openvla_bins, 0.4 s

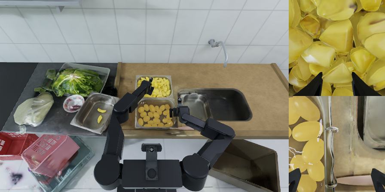R 260 143 1195, 0 28 96, 100 0 0, 100. L 29 -26 1326, 8 36 93, 92 33 -21, 41. Camera 1352, 1 -56 -83

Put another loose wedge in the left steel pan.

128 128 128 128 128 128 253 127 112 103 128 127 128 101
